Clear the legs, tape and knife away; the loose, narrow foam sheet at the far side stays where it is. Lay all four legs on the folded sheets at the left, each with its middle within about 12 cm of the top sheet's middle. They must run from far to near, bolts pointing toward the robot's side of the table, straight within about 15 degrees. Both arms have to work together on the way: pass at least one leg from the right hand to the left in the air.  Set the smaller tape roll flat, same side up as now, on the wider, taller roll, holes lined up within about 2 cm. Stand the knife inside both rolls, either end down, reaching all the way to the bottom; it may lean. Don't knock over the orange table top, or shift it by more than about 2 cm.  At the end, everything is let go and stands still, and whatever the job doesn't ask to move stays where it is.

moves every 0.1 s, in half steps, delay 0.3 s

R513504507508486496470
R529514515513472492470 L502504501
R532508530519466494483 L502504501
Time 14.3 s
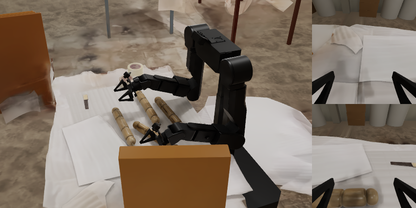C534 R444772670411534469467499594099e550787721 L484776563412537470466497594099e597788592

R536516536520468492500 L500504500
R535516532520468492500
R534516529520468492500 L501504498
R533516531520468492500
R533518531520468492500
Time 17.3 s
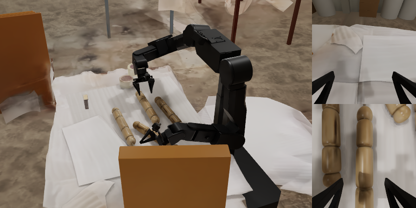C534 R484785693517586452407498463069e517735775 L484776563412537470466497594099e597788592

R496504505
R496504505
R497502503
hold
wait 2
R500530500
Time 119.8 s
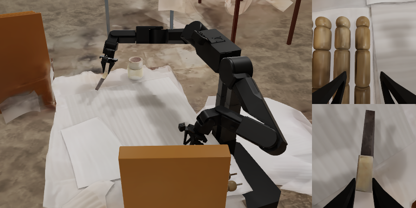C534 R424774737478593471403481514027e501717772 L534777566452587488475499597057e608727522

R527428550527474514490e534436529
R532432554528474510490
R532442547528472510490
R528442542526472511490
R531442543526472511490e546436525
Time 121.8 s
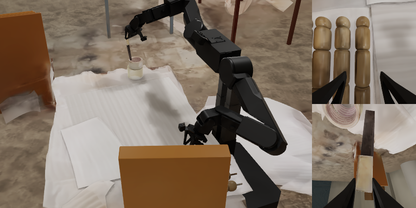C534 R453737782449581529444494417027e544671787 L534777566452587488475499597057e608727522

R518502521508496501490
R512500519510492501490
R520498528513494500490
R516498527510496501490
R517502523511496500490
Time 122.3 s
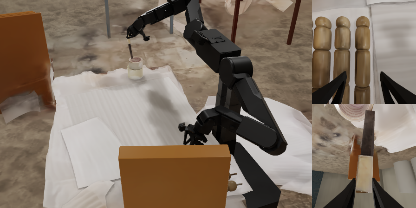C534 R456737786444576531454502411027e548666786 L534777566452587488475499597057e608727522

R517500523511494500490
R515500518506496500490
R511498517
R507500511
R505500510
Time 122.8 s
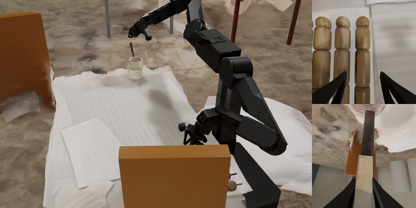C534 R458737790440573533459508409027e550663785 L534777566452587488475499597057e608727522

R506498508
R503496510
R502496507
R501498504
hold
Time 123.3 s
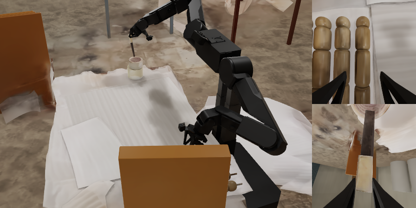C534 R459737791440573534459509409027e551663785 L534777566452587488475499597057e608727522

hold
R500530500499502496490
R500560500498502493490
R498580493495500490490
R497592486493498489490
R500590489493498489490
R503576492493500489490
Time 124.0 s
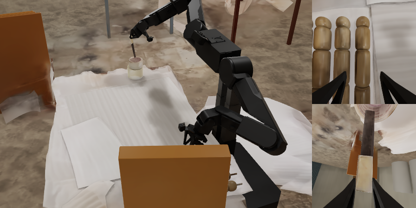C534 R459742792442573535459510410027e549664785 L534777566452587488475499597057e608727522

R500570494494502492490
R499566491496500492490
R502568488495500490490
R501546490496500494490
R500538494
